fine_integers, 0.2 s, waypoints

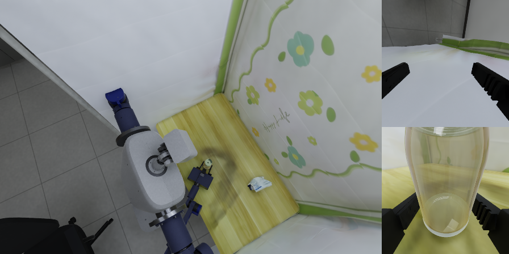R 309 -40 41, 81 56 -19, 57 -82 1, 55. L 181 497 448, 57 -4 -82, 82 1 57, 82. Camera 117 -168 1429, 15 29 -95, 89 -46 0
30943,-3986,4059,-20744,-6601,-17162,5480,18056,49734,44808,18596,18663,5423,8200

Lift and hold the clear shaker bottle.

33201,-1773,8059,-22338,-8355,-17420,1418,18030,49717,44779,18611,18661,5415,8200
